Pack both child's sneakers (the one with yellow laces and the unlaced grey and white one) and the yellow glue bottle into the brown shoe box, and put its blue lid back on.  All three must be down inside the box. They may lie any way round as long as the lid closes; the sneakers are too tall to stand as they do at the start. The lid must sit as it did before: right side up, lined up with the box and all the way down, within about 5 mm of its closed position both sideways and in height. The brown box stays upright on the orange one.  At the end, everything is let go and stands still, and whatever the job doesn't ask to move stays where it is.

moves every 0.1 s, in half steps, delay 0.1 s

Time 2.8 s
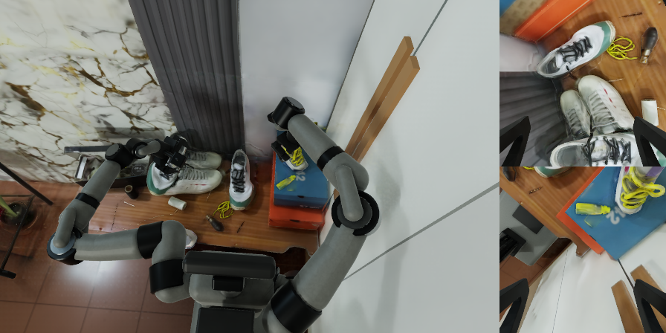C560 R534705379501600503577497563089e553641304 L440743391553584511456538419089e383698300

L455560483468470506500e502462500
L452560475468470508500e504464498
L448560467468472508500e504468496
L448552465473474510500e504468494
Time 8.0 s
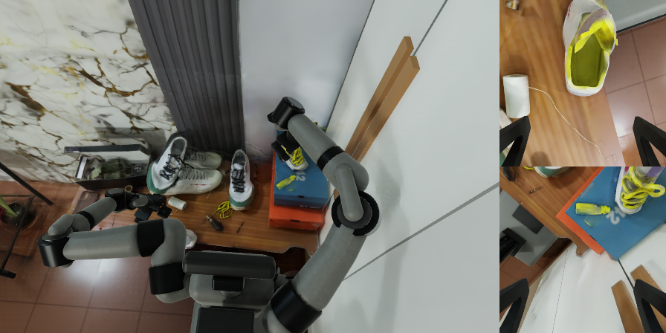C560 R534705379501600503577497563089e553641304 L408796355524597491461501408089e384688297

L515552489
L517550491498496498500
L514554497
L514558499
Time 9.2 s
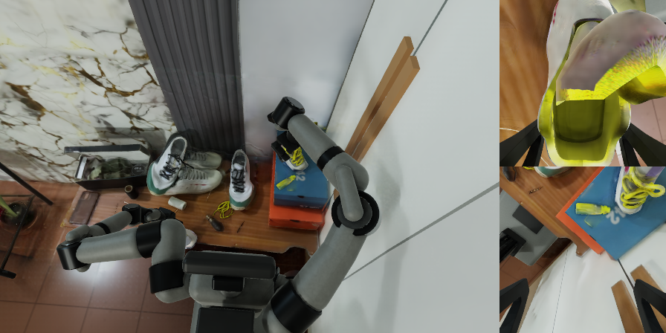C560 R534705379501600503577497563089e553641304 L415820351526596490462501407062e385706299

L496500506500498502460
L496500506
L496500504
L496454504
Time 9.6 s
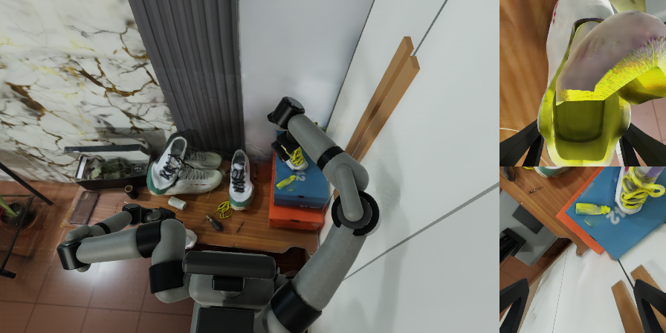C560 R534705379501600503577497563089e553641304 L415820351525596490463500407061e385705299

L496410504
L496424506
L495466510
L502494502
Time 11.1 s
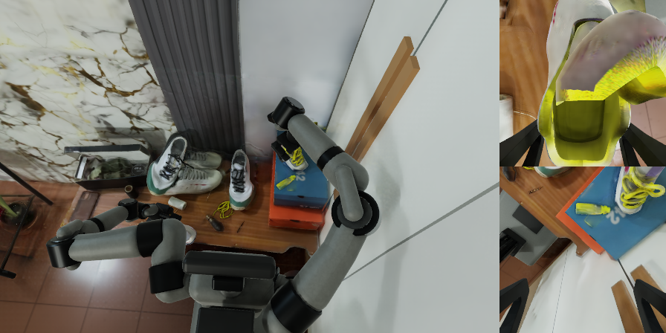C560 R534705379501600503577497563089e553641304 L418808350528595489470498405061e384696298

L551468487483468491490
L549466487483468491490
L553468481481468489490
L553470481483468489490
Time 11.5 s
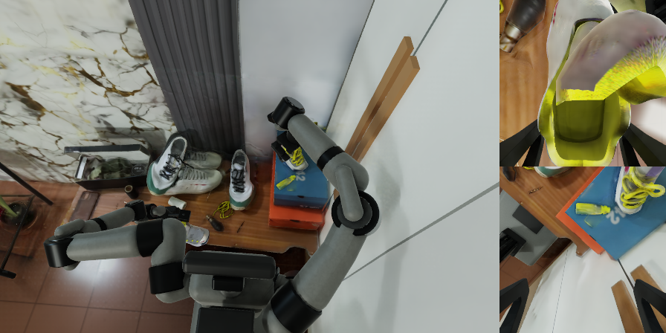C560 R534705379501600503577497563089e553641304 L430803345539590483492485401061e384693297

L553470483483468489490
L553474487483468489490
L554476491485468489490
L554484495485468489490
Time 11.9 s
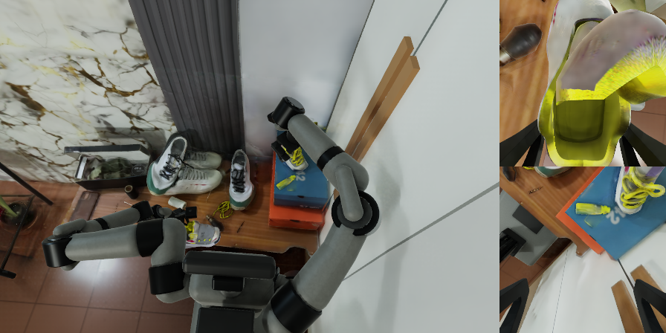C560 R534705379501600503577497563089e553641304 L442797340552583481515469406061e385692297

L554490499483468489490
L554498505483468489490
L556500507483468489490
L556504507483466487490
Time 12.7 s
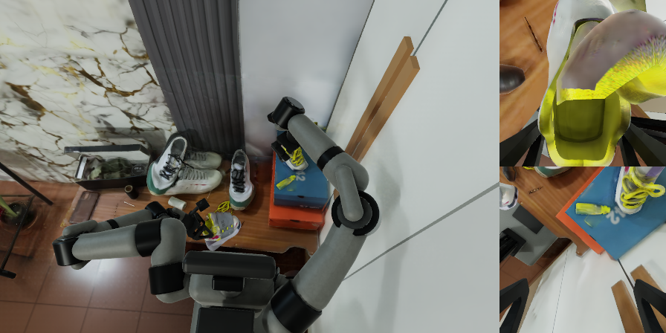C560 R534705379501600503577497563089e553641304 L463796341572569490544444430061e386701299

L552510501481466489490
L550512501481466489490
L550512503481466489490
L550510503481466489490
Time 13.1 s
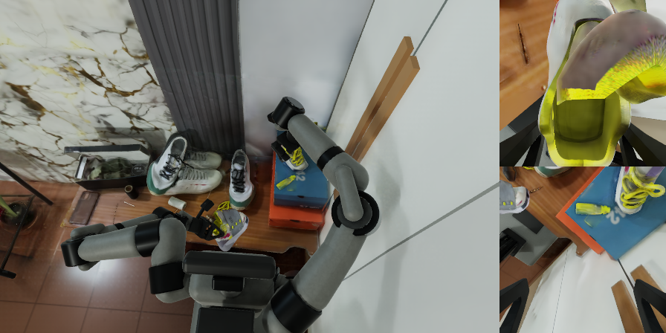C560 R534705379501600503577497563089e553641304 L473797341579562498553431451061e387708300

L550510503481468487490
L550512503481468487490
L550512503481466489490
L554514499479466489490
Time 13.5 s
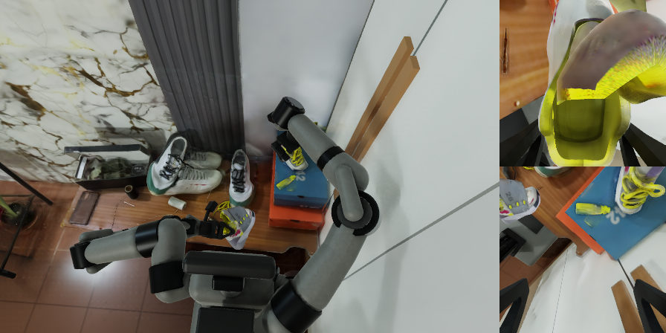C560 R534705379501600503577497563089e553641304 L483798342583555509555421473061e389717300

L556518499479466489490
L552536499485476491490
L546556497492486494490
L534556498496492498490
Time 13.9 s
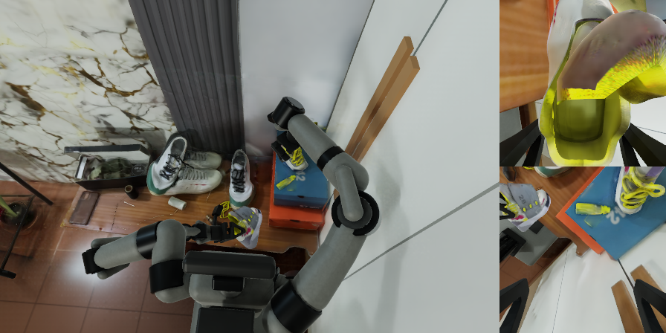C560 R534705379501600503577497563089e553641304 L494803342584550519552415494061e393727298

L530546498
L520542501
L516538501e520524507
L510532501e516518507
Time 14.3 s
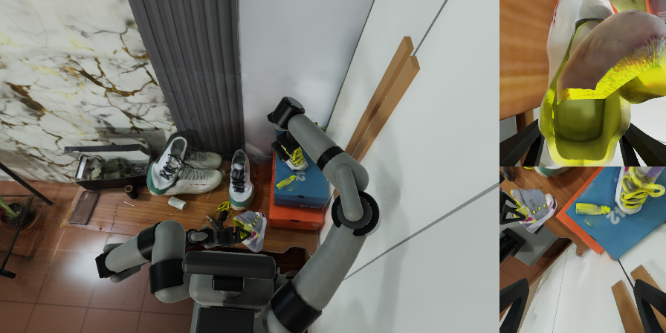C560 R534705379501600503577497563089e553641304 L499812341584550521552415498061e398736297

L510522499
L506514508
L502516506
L498516506
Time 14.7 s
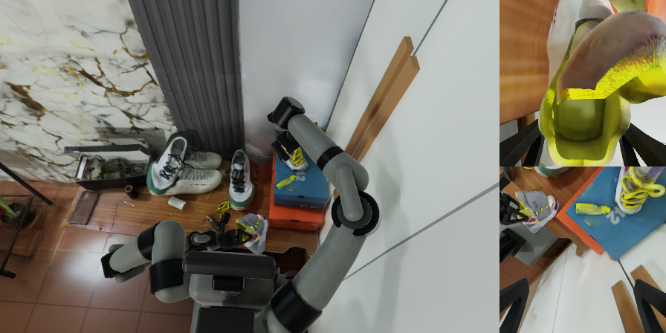C560 R534705379501600503577497563089e553641304 L500816341584551520552415498061e400739298

L500516506
L500516504
L500516504
L500510502
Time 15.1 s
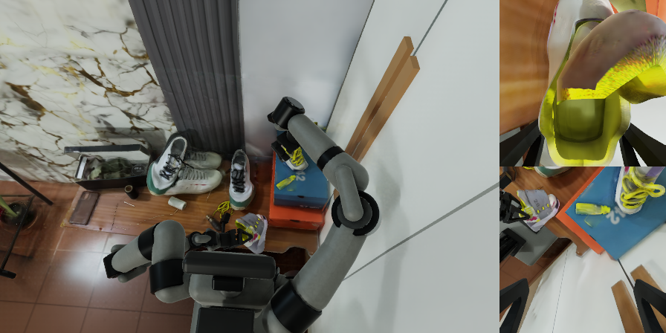C560 R534705379501600503577497563089e553641304 L500819342584551521552415497061e401740298

L500504504
hold
L498502504
L498502504
L498502504
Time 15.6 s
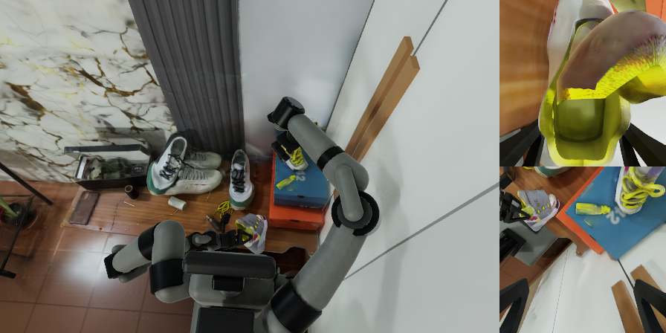C560 R534705379501600503577497563089e553641304 L500819342584551521552415497061e402741298

hold
hold
hold
hold
L500500500500500500530
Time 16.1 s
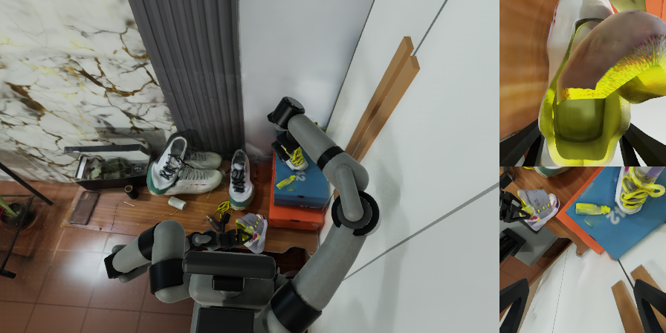C560 R534705379501600503577497563089e553641304 L500820342584551521553415497061e402741298

L500500500500500500530
L500500500500500500527
L500502500498500502508
hold
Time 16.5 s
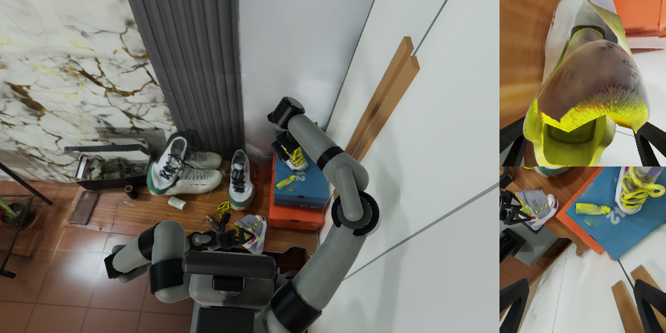C560 R534705379501600503577497563089e553641304 L501820342584550521552415496089e402741298

hold
hold
L476488501
L454474501
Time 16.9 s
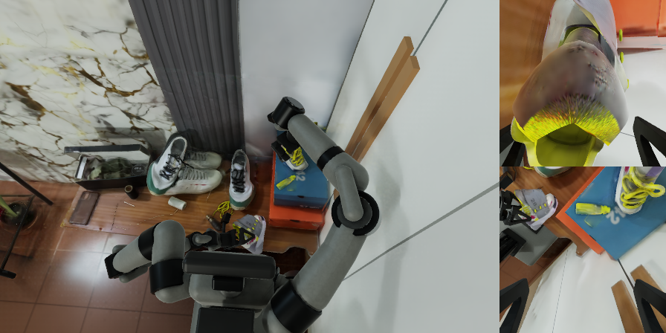C560 R534705379501600503577497563089e553641304 L500819342584550521552415497089e400739298

L440466502
L440462508
L443454511502500498500
L441450512500502496500
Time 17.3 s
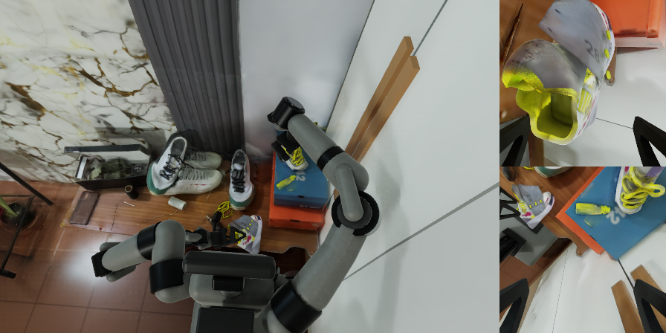C560 R534705379501600503577497563089e553641304 L489813342584551521552415497089e394730298

L451432525497506488481
L462416536497510480481
L479400551498512474489
L485396553496514472500
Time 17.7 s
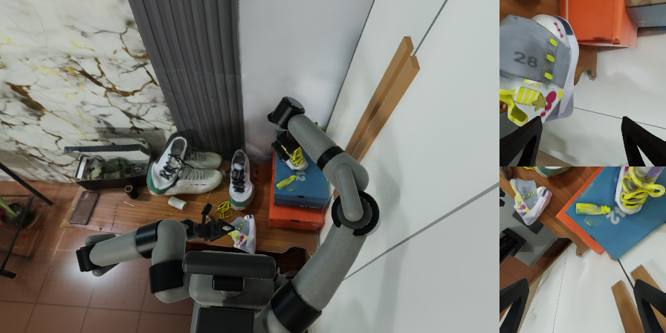C560 R534705379501600503577497563089e553641304 L482801346589542515543410497068e390721300

L502408566496514472477
L511426581496514474476
L535450578497510476486
L546464571497508480500
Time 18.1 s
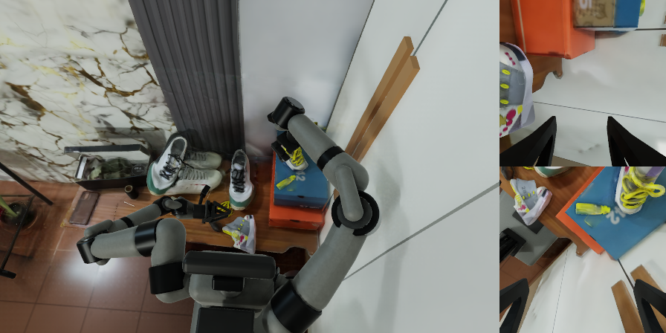C560 R534705379501600503577497563089e553641304 L482785359596527504527404496043e392719306

L546478561497506484500
L544480563499506486500
L546480565501506486500
L546482565499506488500
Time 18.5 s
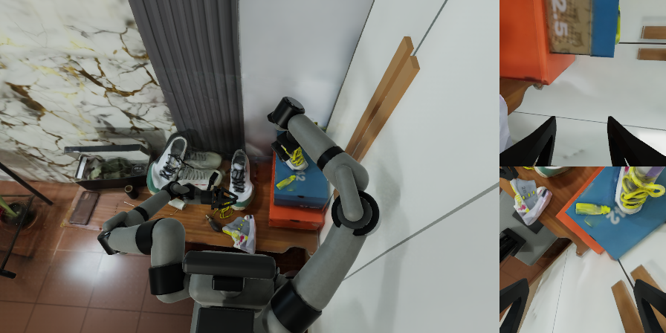C560 R534705379501600503577497563089e553641304 L489782372599516500516401499044e401727315

L546482563499506488500
L546480565501508486500
L542482560501506488500
L532484538500504492500
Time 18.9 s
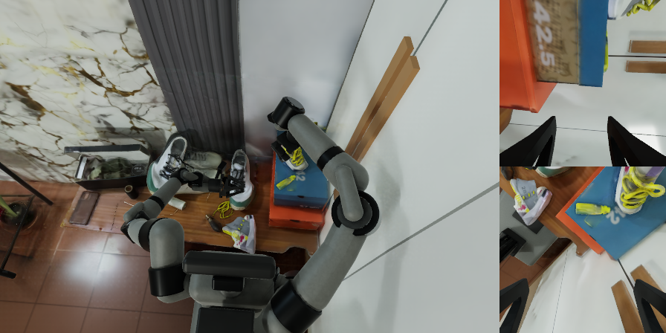C560 R534705379501600503577497563089e553641304 L497780384600508496508400499044e414732325

L528486528500504492500
L520492531500504494500
L522492531
L524484527502504494500
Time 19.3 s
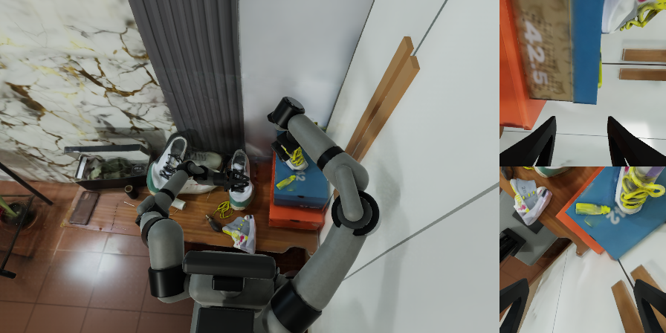C560 R534705379501600503577497563089e553641304 L501779390600504493504400500044e423731332

L517488521502504494500
L511492517
L511492513
L511492513500502498500
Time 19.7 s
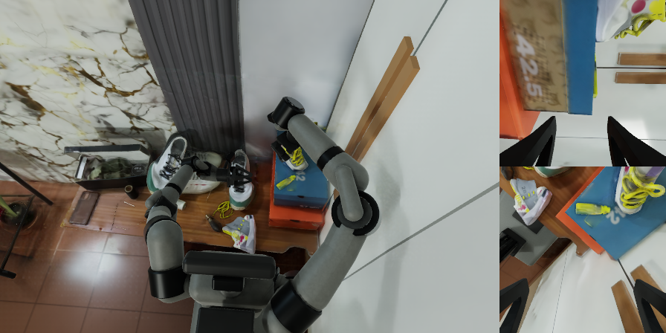C560 R534705379501600503577497563089e553641304 L504778394600502492502400500044e430729337

L509494513
L509492513500502498500
L509490511
L506494506
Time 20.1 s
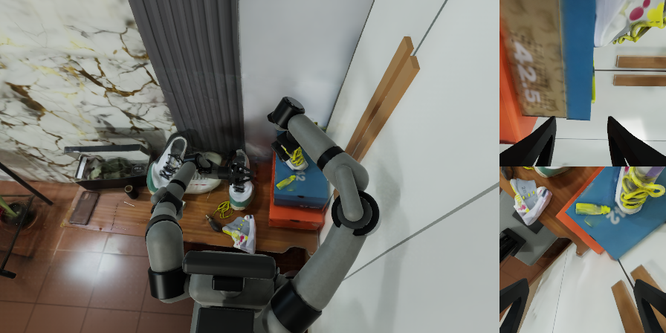C560 R534705379501600503577497563089e553641304 L505778396600500491500400500044e434727339

L504496502
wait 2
R500502502e500500500
R503504510502496498500e498502504
R507508520504490494500e498504508
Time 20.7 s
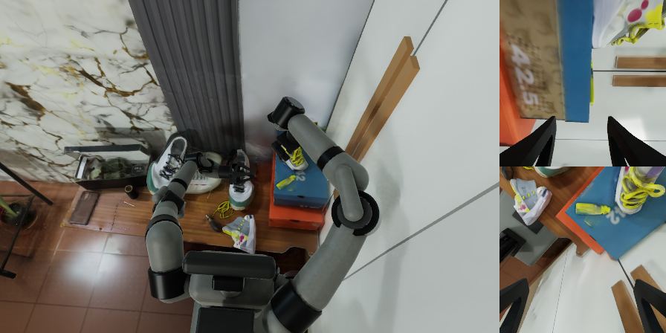C560 R534705379501600504577497564089e553641304 L506777397600500491500400500044e436726340

R508516532505484490500e497506512
R508524540505480488500e495510518
R509528544505474486500e495512522
R509530548505468482500e495514522
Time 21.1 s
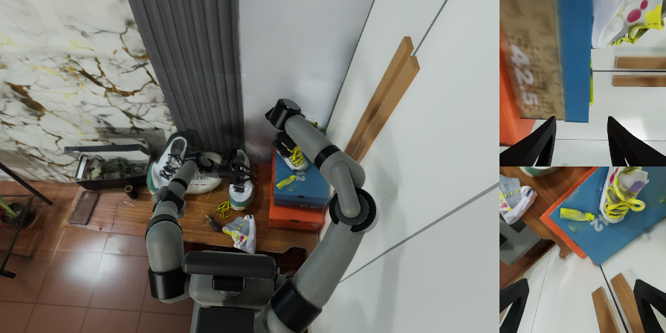C560 R536707386508599509569488572089e552642306 L506777397600500491500400500044e436726340

R509534550503464480500e493516524
R501540548501460476500e490518529
R499542548496456474500e490520531
R493542547494450472500e490520531
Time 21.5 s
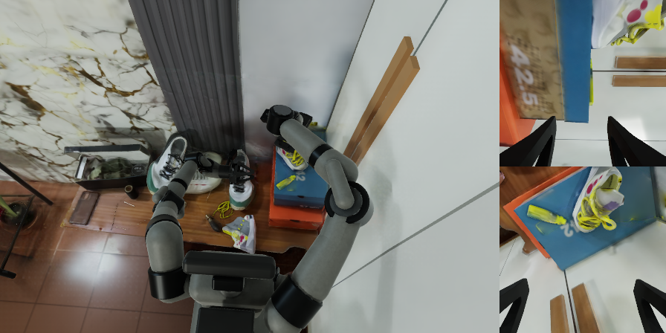C560 R538712397520597516546476586089e551645311 L506777397600500491500400500044e436726340

R490546541492448468500e490522531
R490548537490448465500e490524531
R486550529484446463500e488526531
R483554523482446461500e488526531
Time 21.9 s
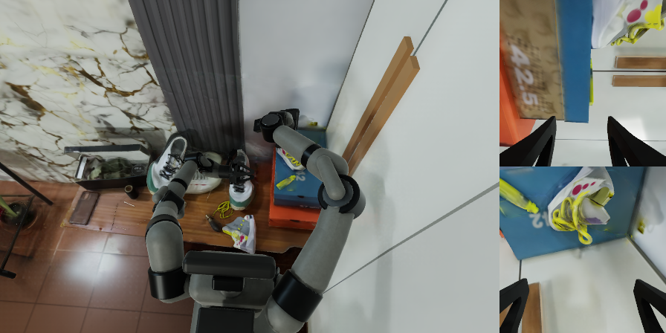C560 R537719406535591522506474596089e549649316 L506777397600500491500400500044e436726340

R485552519480446459500e488526529
R485552515479448457500e490526527
R487548511479450455500e488528527
R488546507479452455500e489526525
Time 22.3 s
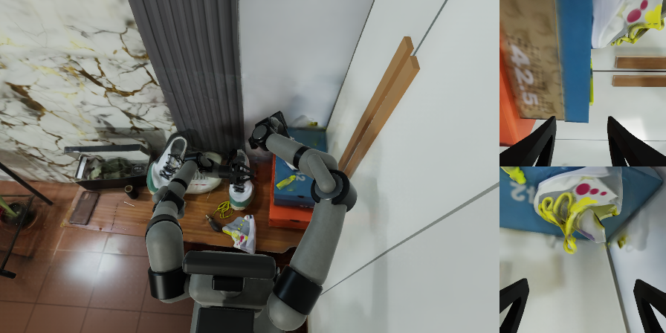C560 R535728410552581528464491593089e546654322 L506777397600500491500400500044e436726340

R488542505479456455500e489526523
R490536505481460455500e489526521
R490532503483464457500e489524519
R492526502486468461500e491520517
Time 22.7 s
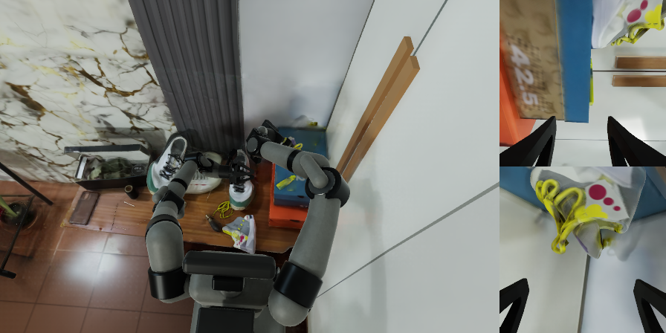C560 R533735412567564538438520576089e544659326 L506777397600500491500400500044e436726340

R492522502488472465500e491518515
R492518502490476469500e493516510
R494514500490480475500e495514510
R496512500493486482500e496510506
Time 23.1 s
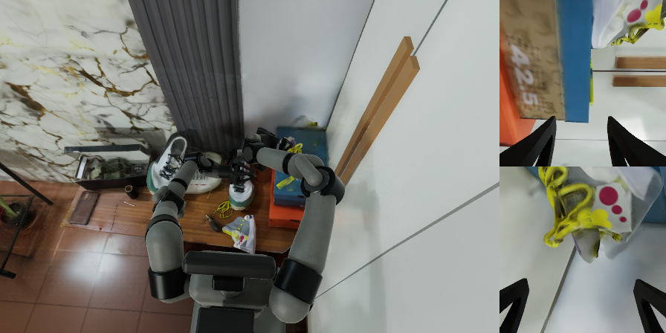C560 R532738413572553545432537564089e543662328 L506777397600500491500400500044e436726340

R498508500497492488500e496506504
R498506498498496494500e498504502
R500504498
hold
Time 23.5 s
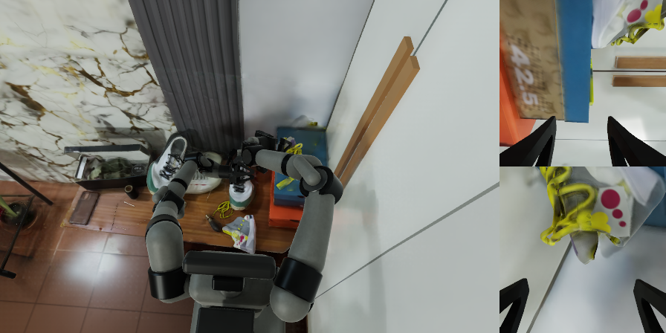C560 R531739414573549548432543559089e542663329 L506777397600500491500400500044e436726340

hold
hold
L530502496
L560504492
L562500492
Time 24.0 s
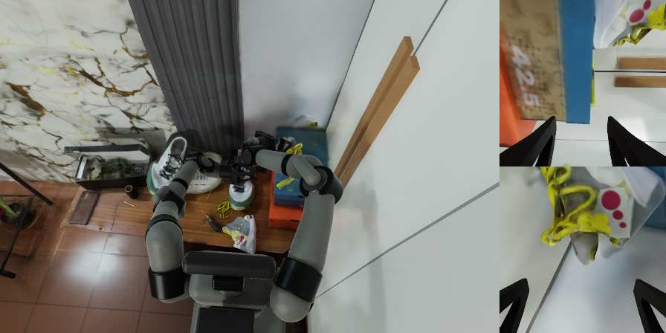C560 R531739414573549548432543559089e542663329 L508777397600501490501400500044e437727340

R516520507500504500471e486506505 L563500488
R533538514500506500471e485518513 L568504490
R527532512500506500483 L552502491
R523526515 L544498493
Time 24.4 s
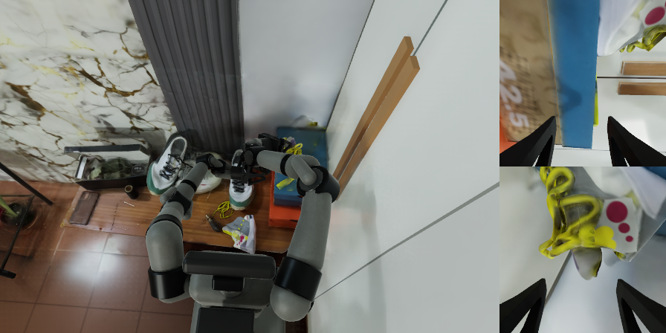C560 R537744415575548546434545560058e541666330 L522777395599500489500400500044e442728340

R525530521 L532502498
R539536524 L536506496
R543534523 L538502496
R525520515500500502460 L522502499500498498460
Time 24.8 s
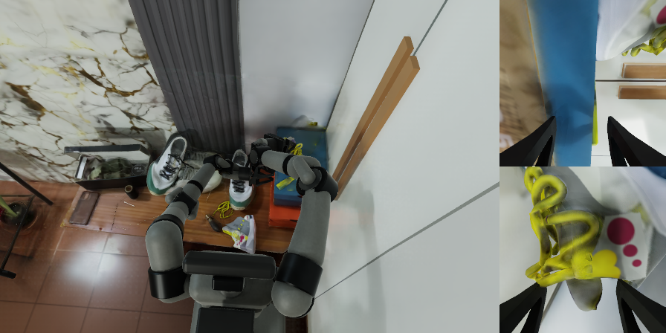C560 R541748419575548546434544561059e542669332 L527777394599501489500400499044e445729341

R510514503498502502460 L508504500500498498460
R504512498498502502460 L500506500498498498470
R500512498498500502474 L502498502500498498486
R500512496498500502475 L502494502500498496486
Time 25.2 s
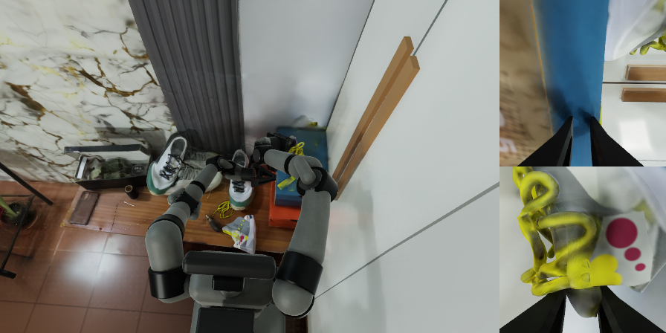C560 R543749420575547546435544562025e542670332 L529778394599501490501400500015e447729341

R500512496498500502476 L500498502500498498486
R500510498498500502476 L502496502
R500510498
R500510498
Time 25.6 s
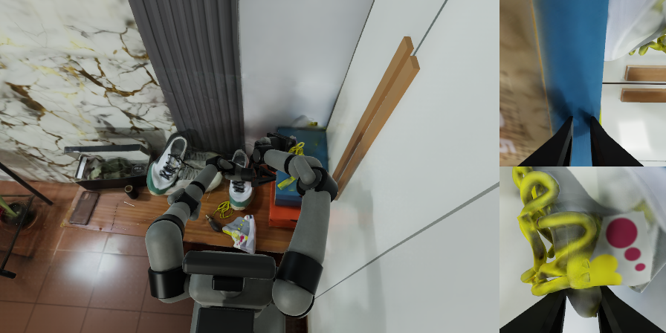C560 R544749420575547546435544562025e542670332 L529778394600501490501400500015e447730340

R500484496
R500458496
R498432498 L500484500
R502414506 L500472500
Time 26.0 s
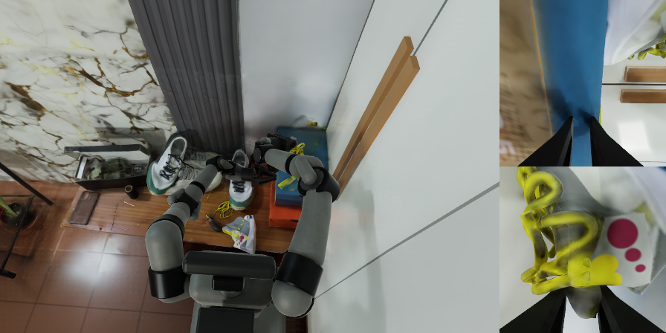C560 R544747419575549545434546560024e543668331 L529777394600500491500400500014e446730340

R501410510506502500490 L498472498
R500440506 L494488496
R500452502 L496494492
R500456500 L496496492
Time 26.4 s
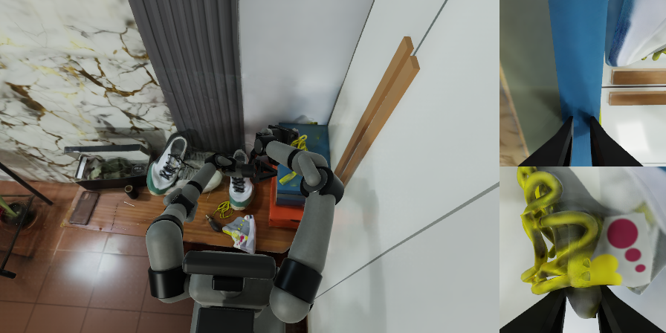C560 R544736420575549545434545560024e543662328 L529771396600498492498400498014e443731339

R500446502e489470483 L498492494
R502448504e489472483 L498492494
R500456506 L498496494
R500466504 L498498494
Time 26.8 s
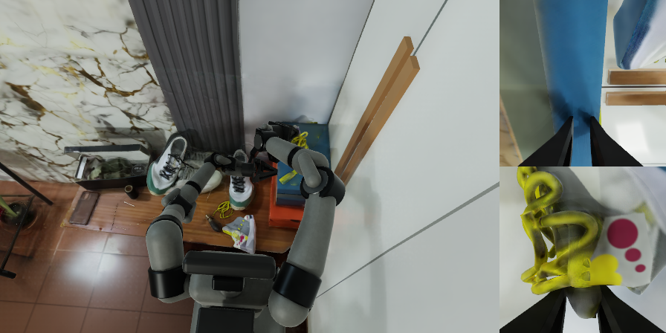C560 R543730419575549545434545561024e542659326 L529768396600499492498400499014e442731339

R500470504 L498500494
R500468504 L498500494
R502468504 L498500492
R502468504 L498500494
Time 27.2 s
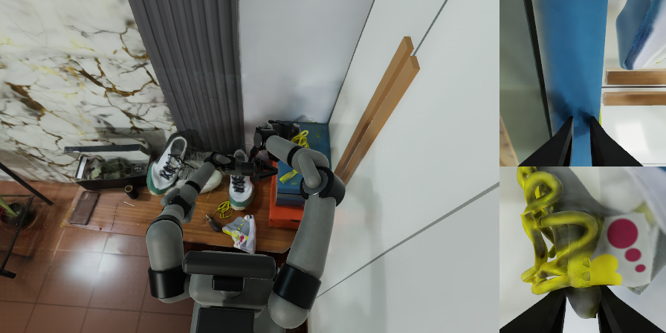C560 R543728419575549545434546560024e542658325 L529767396600499492499400499014e441731339

R500470504 L498500494
R502474504 L498504494
R502478504 L498504494
R502480504 L498504494
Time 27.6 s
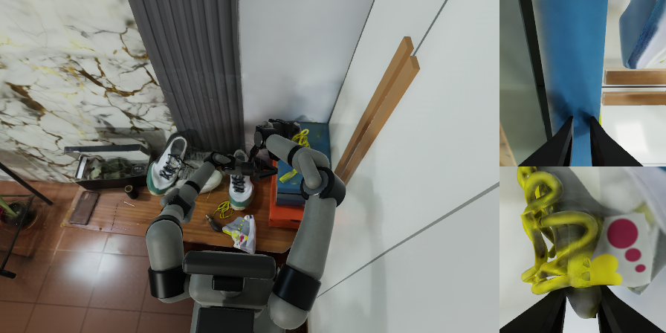C560 R544726419575549545434545560024e542657325 L529766396600499492499400499014e440731339

R500482504 L498504494
R500482504 L498504496
R500484504
R500490502
